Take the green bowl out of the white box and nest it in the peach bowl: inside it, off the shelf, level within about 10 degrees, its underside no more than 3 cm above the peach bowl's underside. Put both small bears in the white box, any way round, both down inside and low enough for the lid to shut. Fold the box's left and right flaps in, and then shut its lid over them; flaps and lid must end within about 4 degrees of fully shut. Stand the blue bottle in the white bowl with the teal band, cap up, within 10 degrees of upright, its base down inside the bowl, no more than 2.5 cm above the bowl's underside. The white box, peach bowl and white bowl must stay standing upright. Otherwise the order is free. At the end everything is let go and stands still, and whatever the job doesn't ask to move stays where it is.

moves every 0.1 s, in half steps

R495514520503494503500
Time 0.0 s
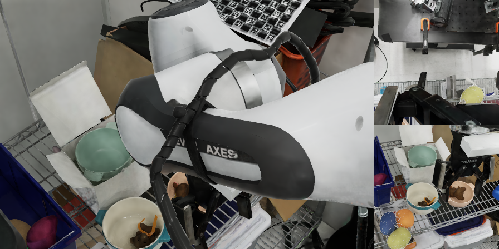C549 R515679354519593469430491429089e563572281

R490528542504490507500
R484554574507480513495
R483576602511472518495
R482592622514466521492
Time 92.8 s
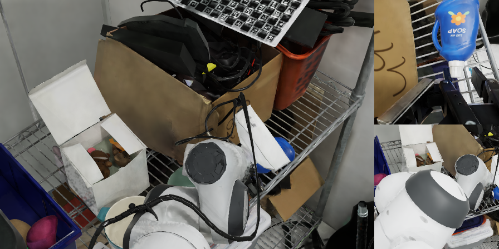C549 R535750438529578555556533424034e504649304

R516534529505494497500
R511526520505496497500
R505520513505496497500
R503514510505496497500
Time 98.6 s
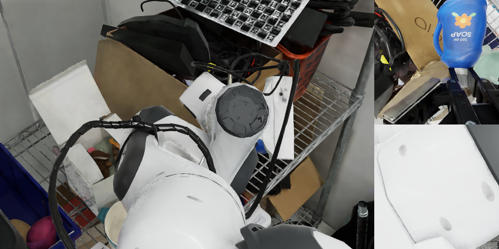C549 R517701425498581559498559419020e514602286

R449410455498538571490
R447406456498536571490
R448404458500536570490
R453406463500534564490
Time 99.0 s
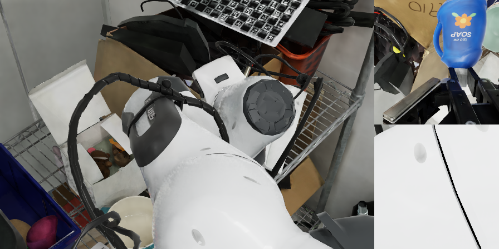C549 R510689420482577561466553423020e523591282

R458410465501534560490
R466426474500528548490
R473440482500522539490
R483460490498514525490
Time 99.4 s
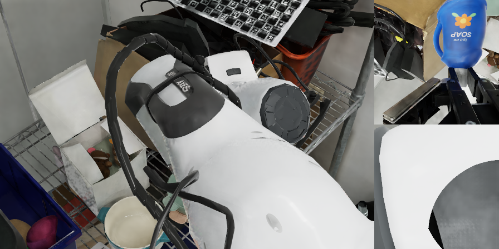C549 R505680417472571564445543428020e532584279

R493472498500510515490
R498482501500506508490
R500486500501506504490
R501486502
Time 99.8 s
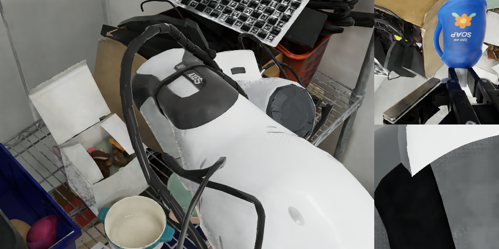C549 R504679416471571564442540429020e534582279

R499486502
R499488502
R499492502
R501496502
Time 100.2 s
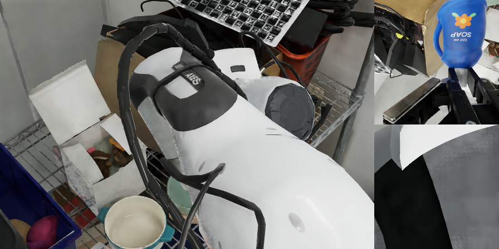C549 R504677416471570565440540430020e534582278

hold
R503502503
R503504503
R503504503
